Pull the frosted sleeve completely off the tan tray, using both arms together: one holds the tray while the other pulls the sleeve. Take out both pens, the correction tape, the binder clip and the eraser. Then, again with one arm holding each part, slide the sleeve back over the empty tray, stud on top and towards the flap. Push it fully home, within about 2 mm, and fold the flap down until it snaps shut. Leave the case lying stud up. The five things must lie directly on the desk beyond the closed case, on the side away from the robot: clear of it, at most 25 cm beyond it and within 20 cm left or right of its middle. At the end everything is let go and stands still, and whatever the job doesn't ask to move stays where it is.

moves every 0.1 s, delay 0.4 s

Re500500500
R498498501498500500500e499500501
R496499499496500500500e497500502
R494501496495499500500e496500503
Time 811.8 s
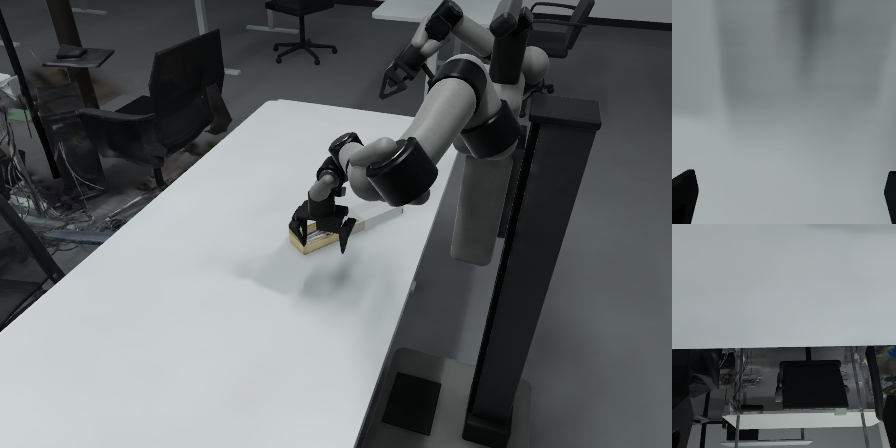C536 R533636583445582516468497405089e627633592 L492687482502600499595497468089e523599414

R492499493493499501500e495499504
R491499491491499500500e494498505
R489499490489499499500e492497507
R488498488488498499500e490497508
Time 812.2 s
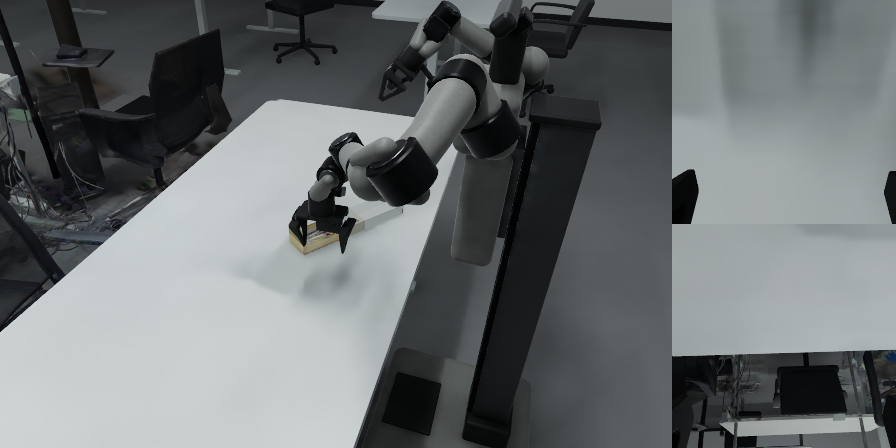C536 R532637582446583513468495405089e626633592 L492687482502600499595497468089e523599414

R487497486487498499500e489497508
R486496485486498499500e488496508
R485495483484498499500e488495509
R484494482484498498500e487494509
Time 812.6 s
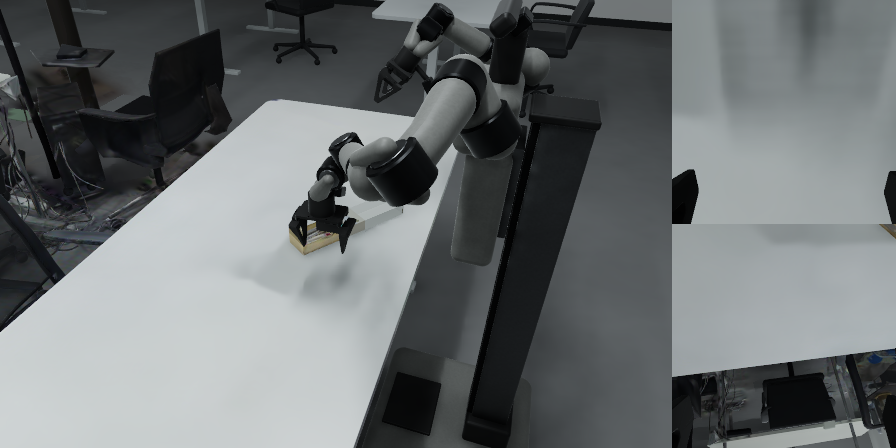C536 R528639578447585501470482406089e624633594 L492687482502600499595497468089e523599414

R484493482483499497500e486493510
R483491482482499497500e486492509
R483491481482500496500e486491509
R483490482482501496500e486490509
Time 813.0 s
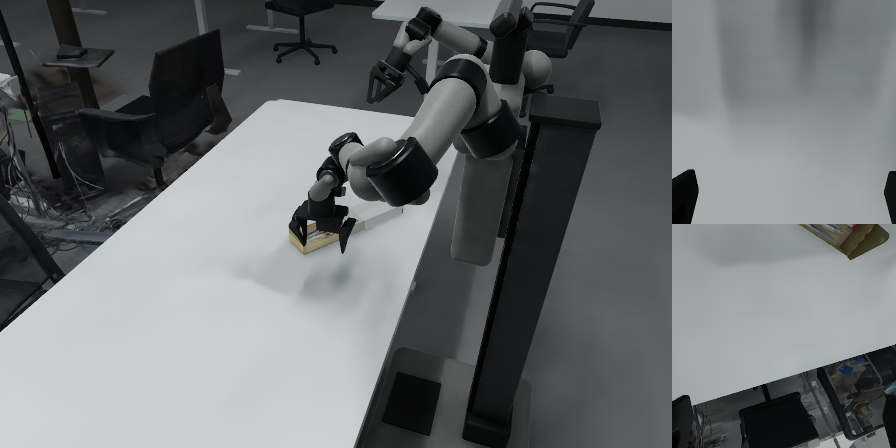C536 R523639571450585481472463411089e619631598 L492687482502600499595497468089e523599414

R482489482481501495500e486489509
R482490483481501494500e485488509
R482489485482503494500e486486508
R481488486482504493500e487485507
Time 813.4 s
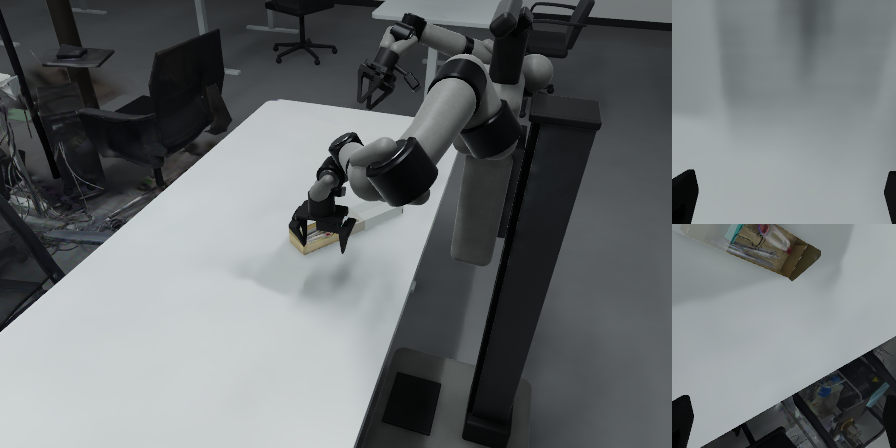C536 R517637563456580459469444423089e614628601 L492687482502600499595497468089e523599414

R481491487482505492500e487485506
R481491489483507491500e488484505
R481491490483508491500e489482505
R482496491484508490500e490482504
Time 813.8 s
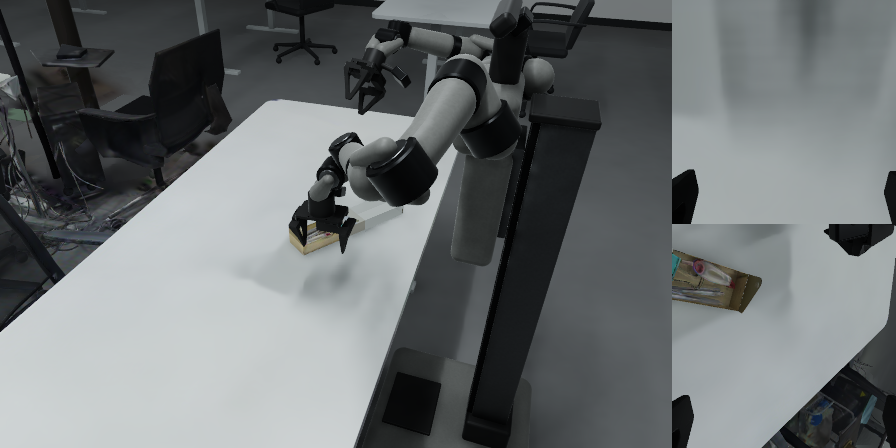C536 R511635555463570439461428442089e608624604 L492687482502600499595497468089e523599414

R482499494485509489500e491482503
R482500497487511489500e492481502
R482502499488512489500e494480501
R485506500489513488500e495480500
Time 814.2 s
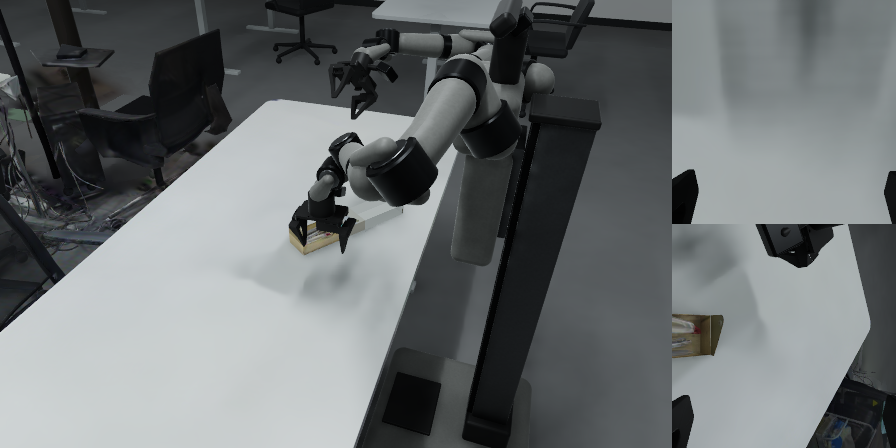C536 R504633549466557425446423466089e604618607 L492687482502600499595497468089e523599414

R487509503490514488500e497480499
R489511505491514488500e498480498
R492516506492514487500e499480497
R493517509494516488500e501480497
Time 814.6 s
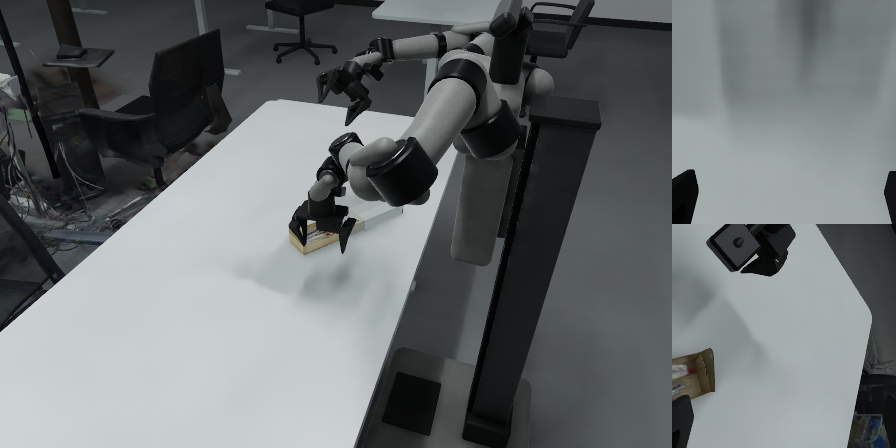C536 R498636546464547420429430491089e601611607 L492687482502600499595497468089e523599414

R496517512496516488500e503480496
R501521512497516487500e504481495
R505524513497516487500e505482494
R507524514498516488500e506483494
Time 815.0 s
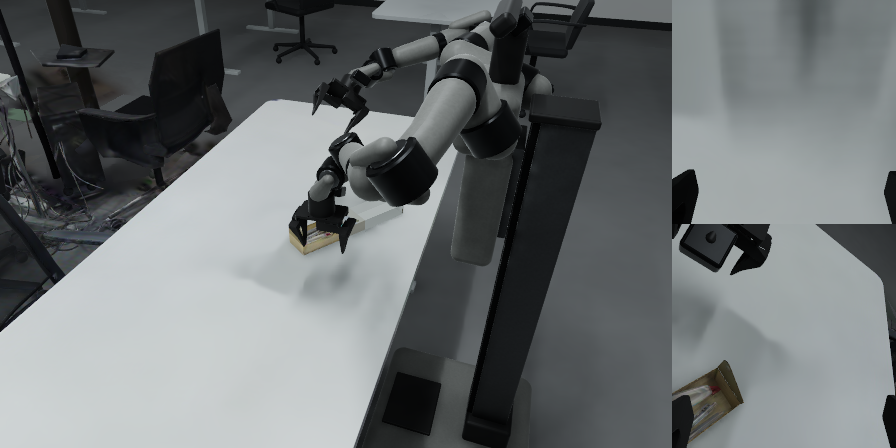C536 R495643547457544421417446515089e600604607 L492687482502600499595497468089e523599414

R511524515500516488500e507484493
R513524518501516488500e508484493
R518526516501515488500e509485492
R521525513501514489500e509487492
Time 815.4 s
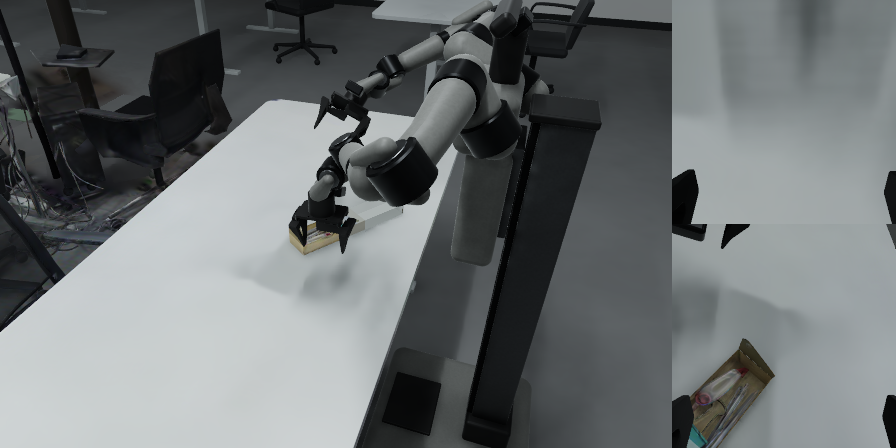C536 R497653550450549429414464536089e602597605 L492687482502600499595497468089e523599414

R521522514502514490500e509487492
R523521515503513490500e509488492
R525521513503512490500e509489492
R525519512503512490500e509490492
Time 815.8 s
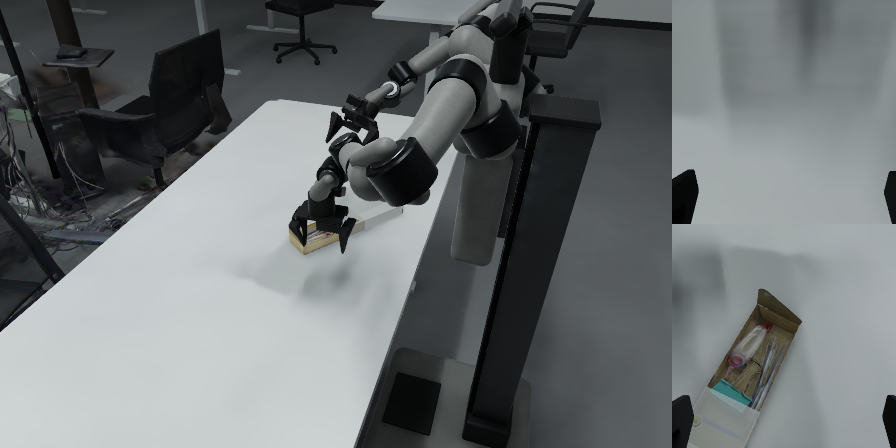C536 R504665555445558440419480555089e605592602 L492687482502600499595497468089e523599414

R525517509502511491500e509491492
R524515509503509492500e509492492
R524514509503508492500e508493493
R521512510503508493500e508494494
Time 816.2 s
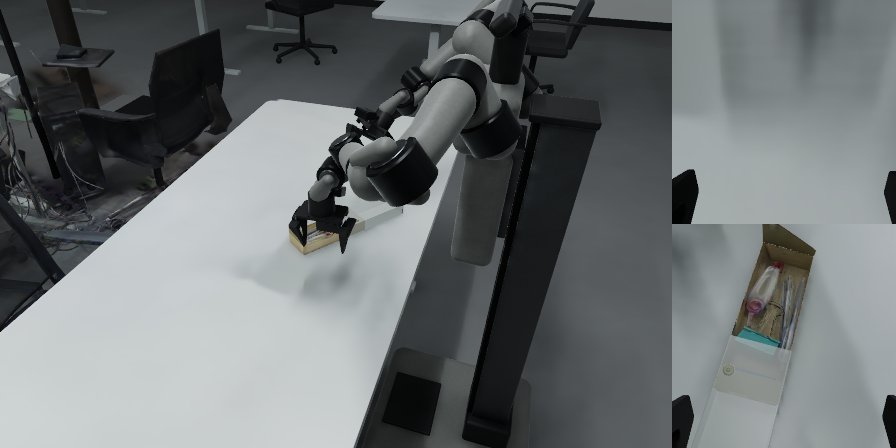C536 R515675560445569452428490568089e609588599 L492687482502600499595497468089e523599414

R520511509503507494500e507495494
R519510506502506495500e507496495
R515507506502505496500e506496495
R512506507502504496500e504497496
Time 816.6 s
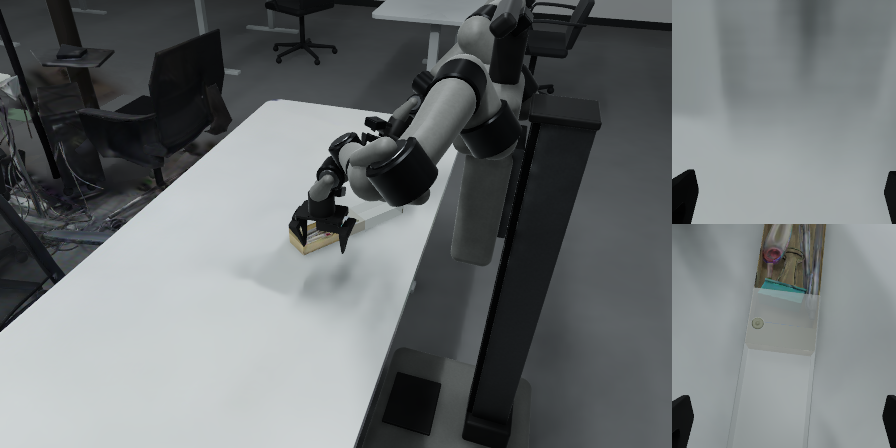C536 R525682561449576460435497576089e612585596 L492687482502600499595497468089e523599414

R509505506502503497500e503498497
R504503505502502499500e502499499
R502501504e501499499
R500500504
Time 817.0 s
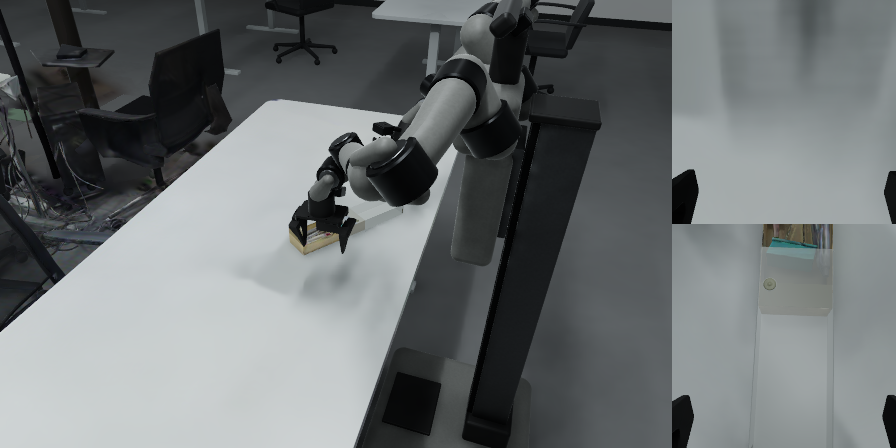C536 R533685561452580464441501581089e614583594 L492687482502600499595497468089e523599414

R500501503
R500501502
R500501502
R501501503
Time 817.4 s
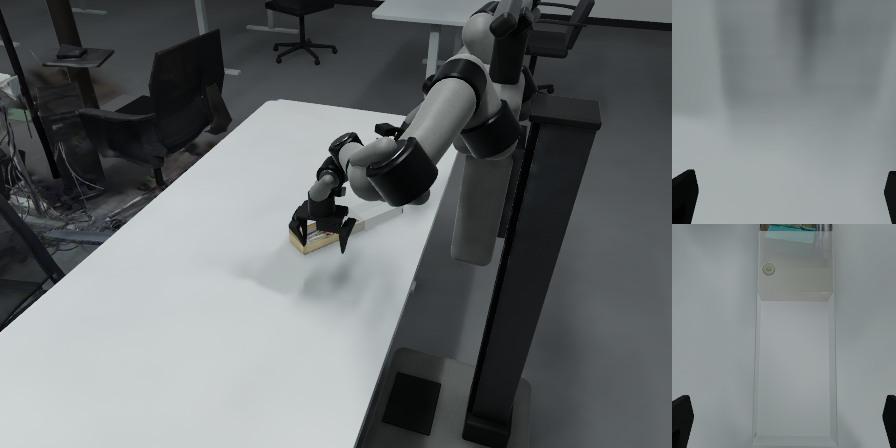C536 R534686562453581466442500582089e615583594 L492687482502600499595497468089e523599414

R501501502
R500500501
hold
L499498515502505499500
L497497530504511498500
L496496535505513497500
L494494535505512498500
L493493536505513499500e485500519
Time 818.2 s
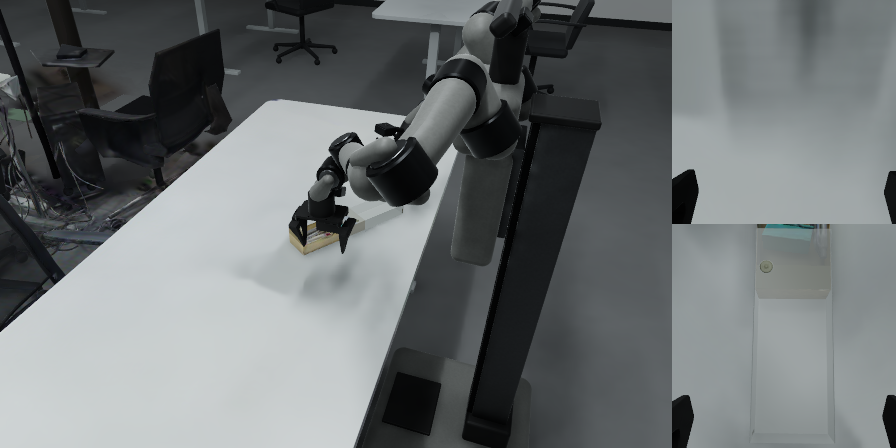C536 R534686563453582467443500582089e615583594 L493687482503600499595497467089e523599414

L494493535504512499500e485498519
L495491535504512498500
L497493538505513497500
L496493535505512498500
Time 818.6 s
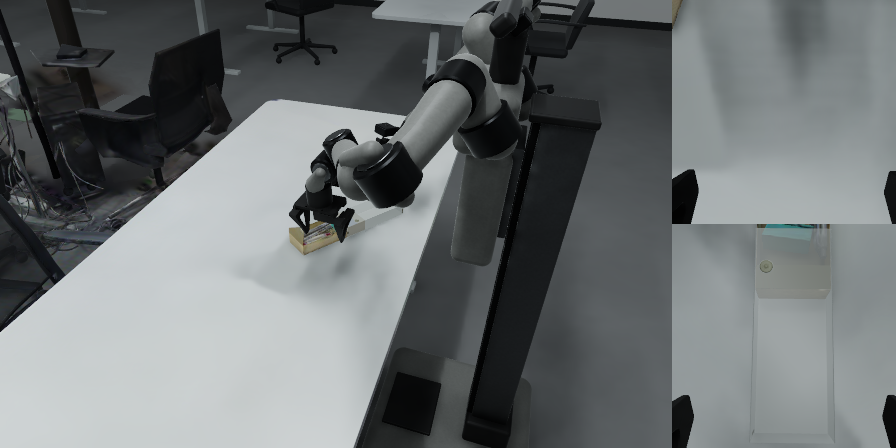C536 R534686563453582467443500582089e615583594 L492687495508600505588495453089e518602419

L497494535505512498500
L497495534504512498500
L496496533504511498500
L499498521503507499500
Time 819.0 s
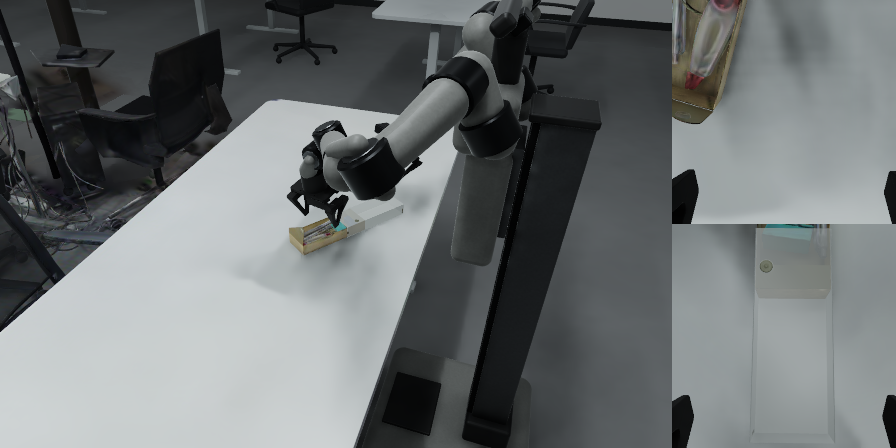C536 R534686563453582467443500582089e615583594 L491685508513599509579496438089e512604426

L498498516502506499500
L500499515502506498500
L498499517502506499500
L502501514502505499500
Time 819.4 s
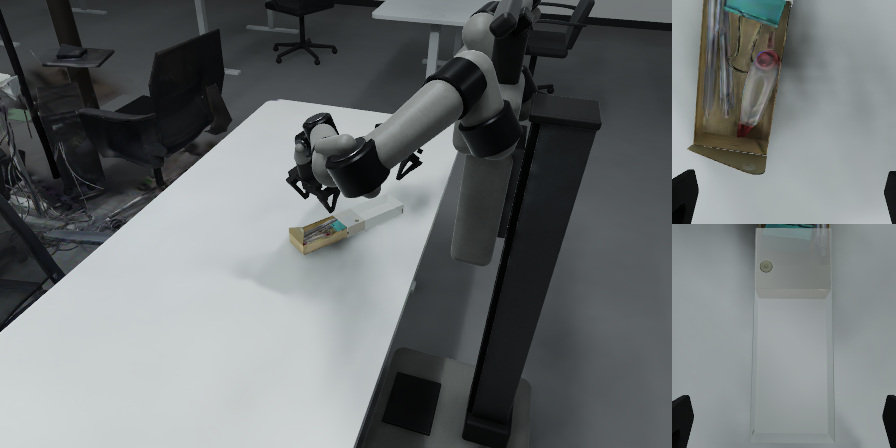C536 R534686563453582467443500582089e615583594 L489683521517598513568498427089e508607433

L501502511501504498500
L501502508501503498500
L500502507
L501502506501502499500
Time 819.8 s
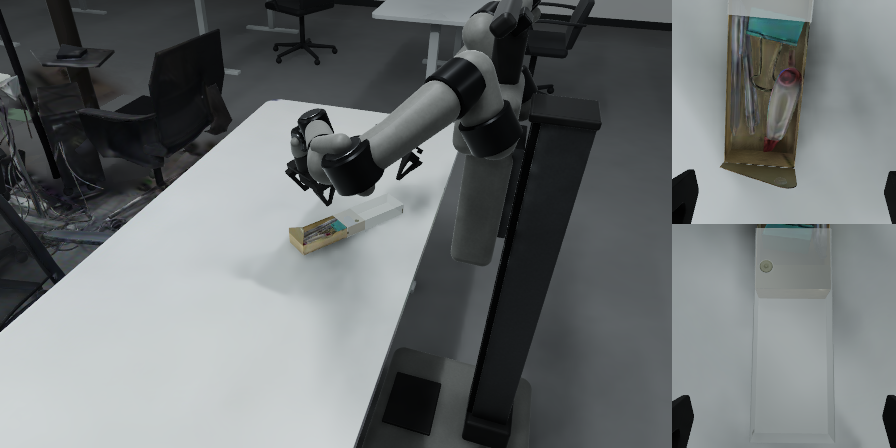C536 R534686563453582467443500582089e615583594 L488681527518597514563499422089e506609436

L501502505501503499500
L500501505
L500502506500502499500
L501502504
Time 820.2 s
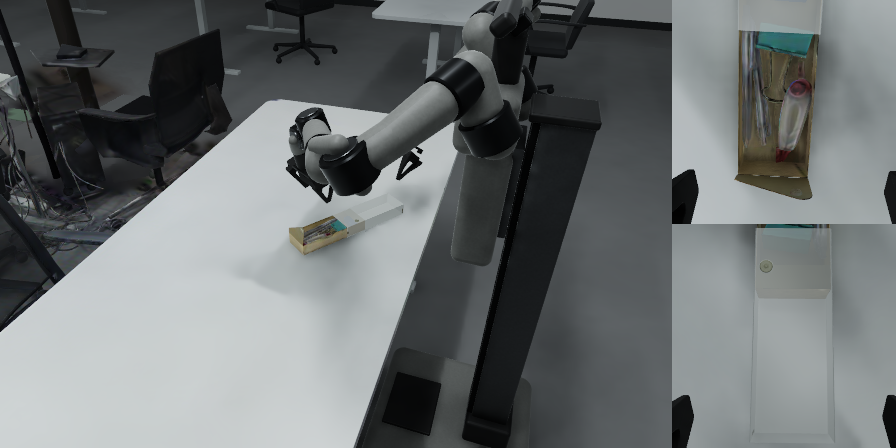C536 R534686563453582467443500582089e615583594 L488681530520597515560500420089e505610439

L502502502
L501502500
L501502500
L501502500
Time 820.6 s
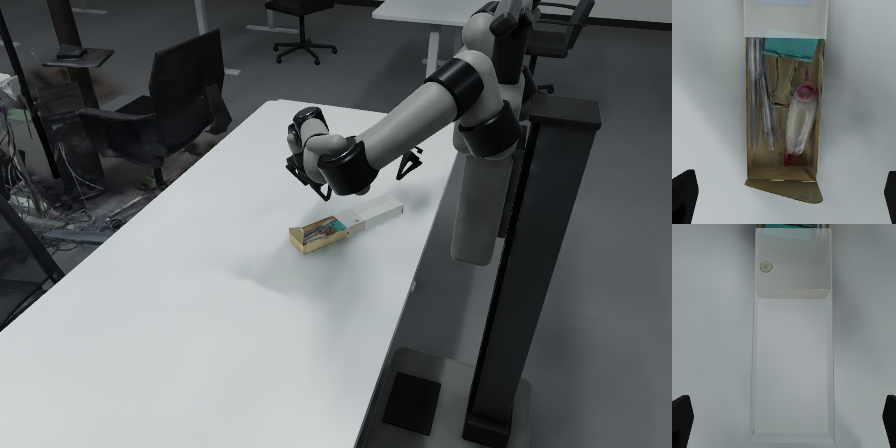C536 R534686563453582467443500582089e615583594 L488681532521597515558500418089e505611440

hold
hold
hold
hold
R501516501501500498500 L500512500
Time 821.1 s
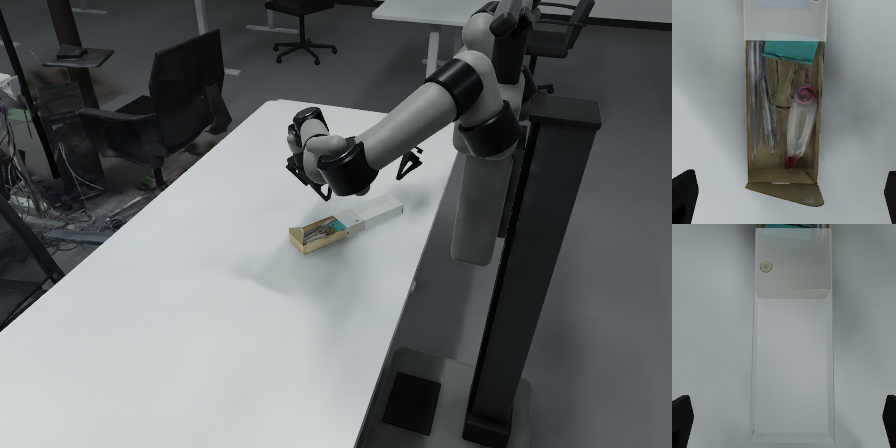C536 R534686563453582467443500582089e615583594 L488681532521597514557499418089e505612440

R501530503502500497500 L499524501500500501500
R502539501502500496500 L500532500499500501500
R501524498 L503522500
R500524498501500498500 L503520502
R500529502502500498500 L500523502500501502500
R502534500501500497500 L501527500
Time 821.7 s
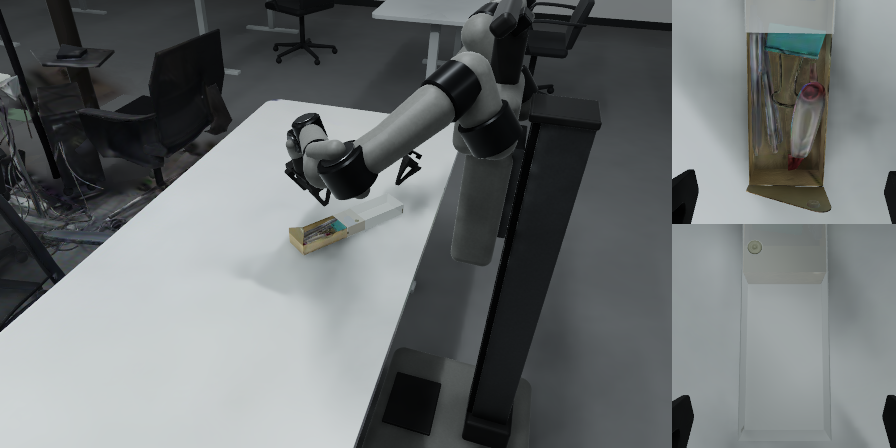C536 R535693565455584469444499583089e611587596 L487687532520597514558500418089e504614441

R502525498 L504522500
R499512498 L501517502
R499504498 L501516502500500501500
R498500498 L502516501
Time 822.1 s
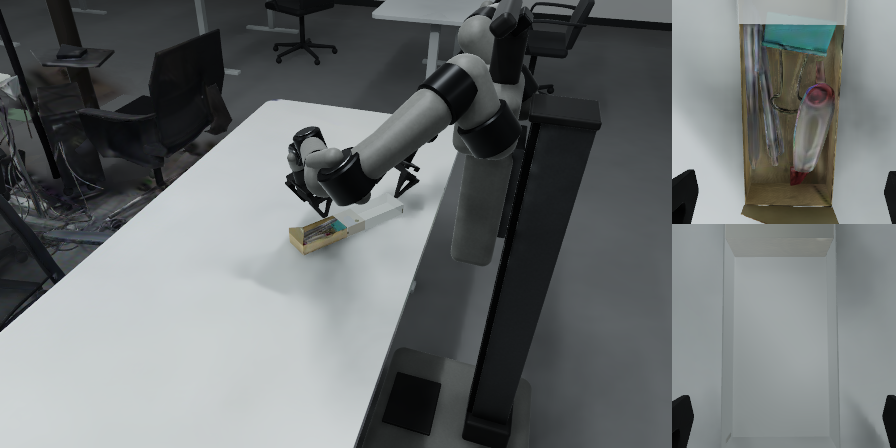C536 R535704566457586471444500583089e605594600 L486696532519597513557499418089e504618443

R498500499 L502514500
L501511500
L502509500
L502508501500500501500
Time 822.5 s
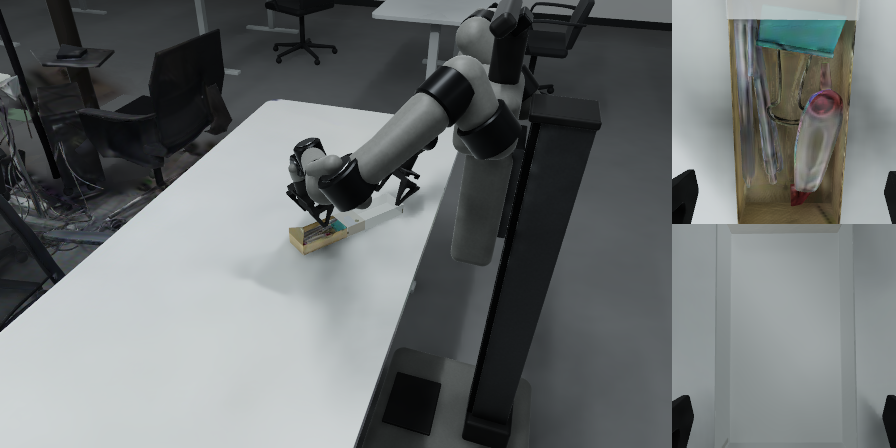C536 R536709566459587472444501583089e602598601 L486702532519597512557499418089e505622445

L502507500
L502507500
L501507500
L501506500
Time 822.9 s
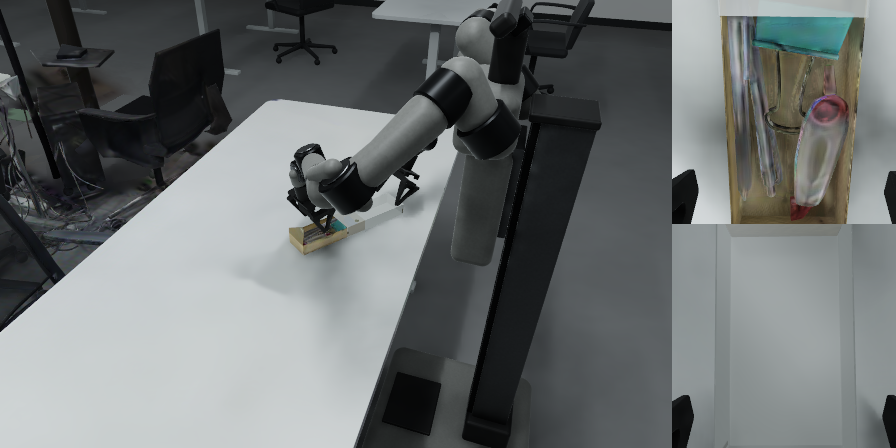C536 R535709566459586471444501583089e602598601 L486706532518598512557500418089e505624446

L501504500
L501503500
L501502499
L502502500
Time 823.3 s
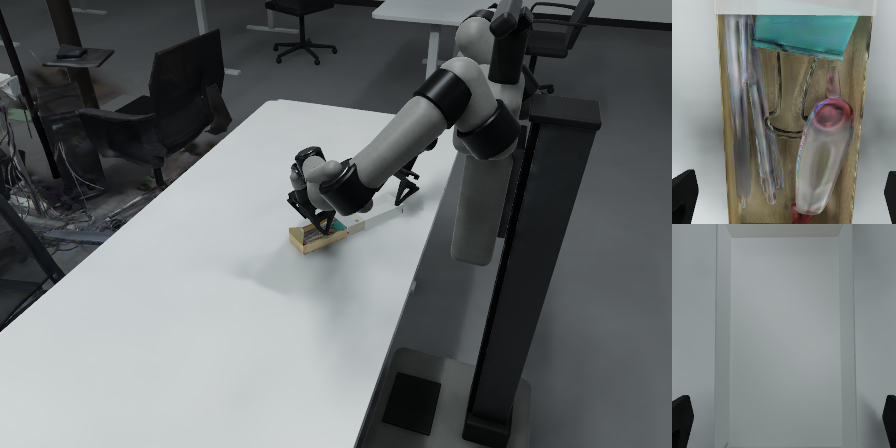C536 R535709566458586471444501583089e602598601 L486708532518598512557500418089e505625446

L501502500
hold
hold
hold
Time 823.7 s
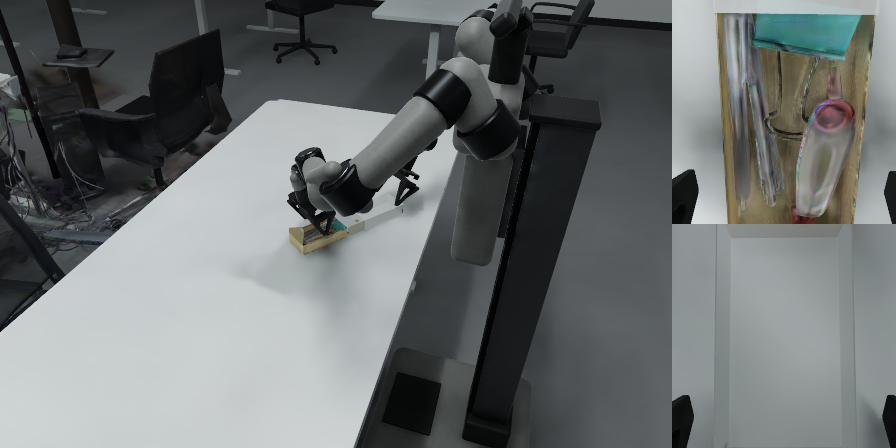C536 R535709566458586471444501583089e602598601 L486708532518598512557500418089e505625446

R500506499 L501506500
R501512498 L500512500
R502515498 L501515500
R502513498 L501513501
R500510499 L501509501
R500505499 L501505501
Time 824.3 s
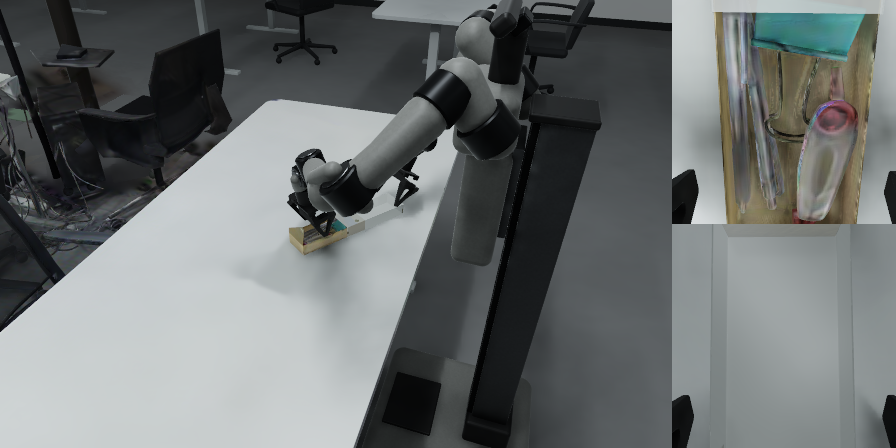C536 R535710566458586472444500583089e602599601 L486710532517598512557500418089e505626447

R500504499 L501504500
R500505500 L500505501
R500506499 L500506500
R500505499 L500506500
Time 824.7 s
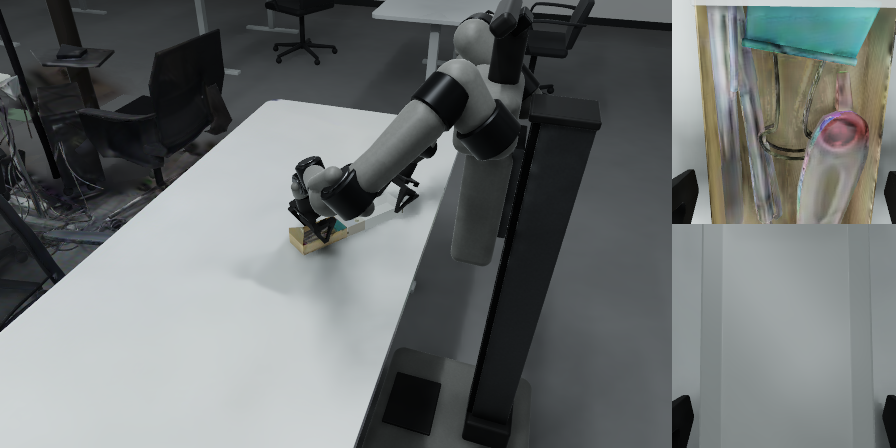C536 R535715565458586471444500583089e600603602 L486715532518598512557500418089e505629448

R500505499 L501505501
R500505500 L501504501
R500503500500500499479 L500502501499501500474
R500501500500500499479 L500501500499500500474
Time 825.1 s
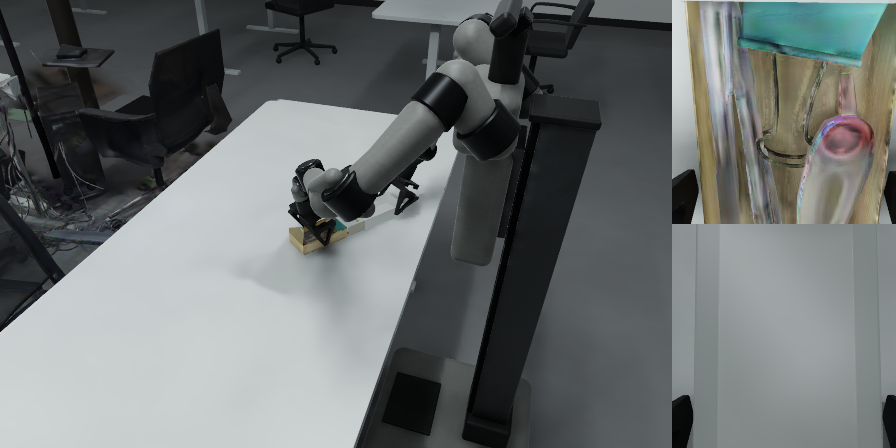C536 R535717565458586471444500583089e599604602 L486717532518598512557500418089e506630448

R500500499500500500489 L500500500500500500486
R500500499500500500494 L500500500500500500494
R501500500500500499495 L500500499500500500494
R501500499500500499495 L500500500500500500494
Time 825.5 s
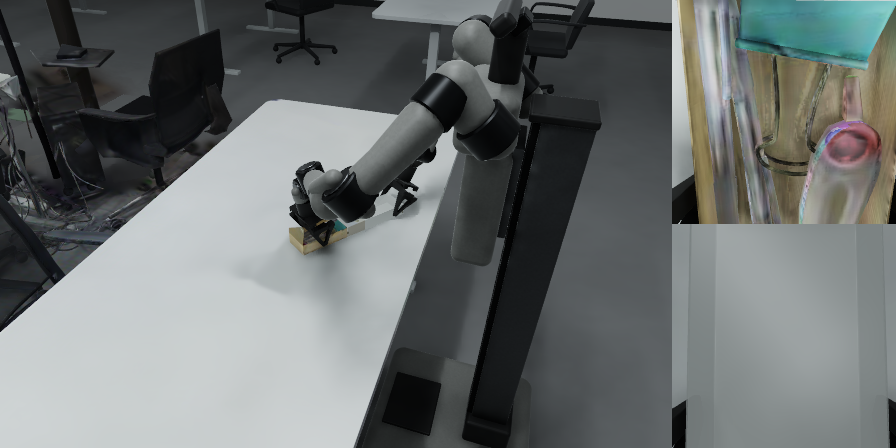C536 R535718565458586471444500583077e598605602 L486718532517598512557500418074e506630449

R500500499500500500505
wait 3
R497498504500494500500 L504498494500494500490
R493496507500488500500 L509496488500488500490
R492498508500484499500 L511497485500485500504
R489498507500485500500 L510498485501485500500
R488499506500485500500 L509498485501485500500
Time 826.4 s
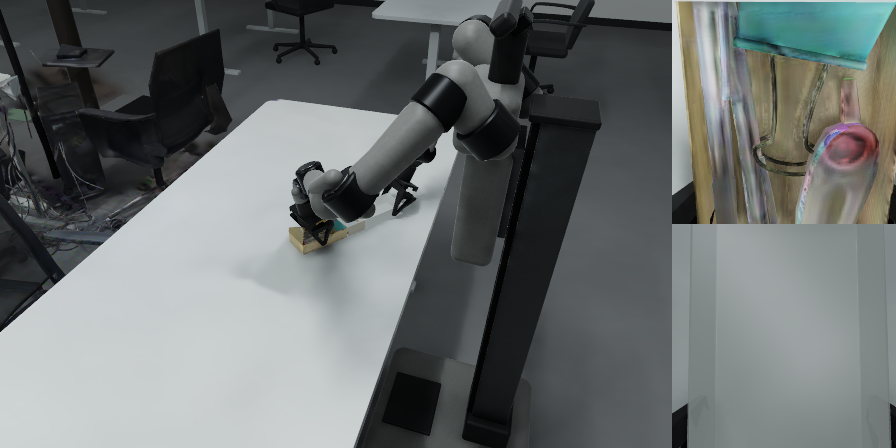C536 R535718565459586471443500582074e598605602 L487718532517598512558500418070e506630448

R488500504499485500500 L510498485500485500500
R487500504499485500500 L511498486500485500500
R487499503500485500500 L511498487501485500500
R486499501500484500500 L511499487501485499500
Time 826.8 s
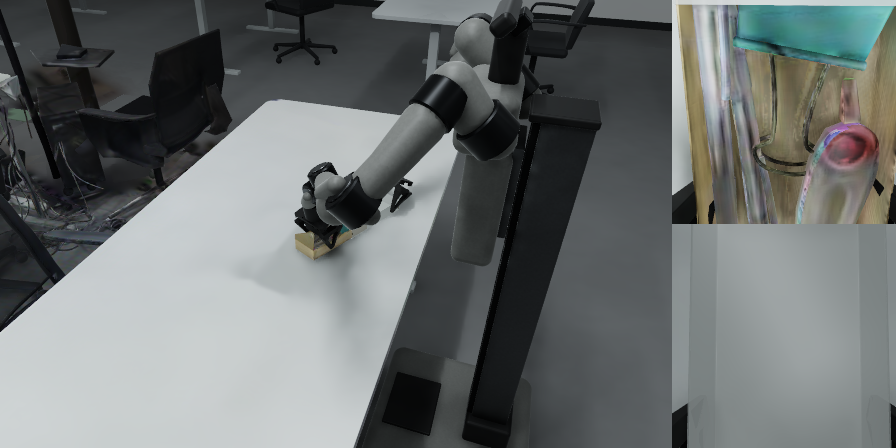C536 R532718568466587464428501570074e597605602 L491718527514598515572500431070e508630442

R485499500499484500500 L512500486501485499500
R487499510499485500500 L511499487501485500500
R491499519500485500500 L511499486500485500500
R500499527500491500500 L506499491500491500500
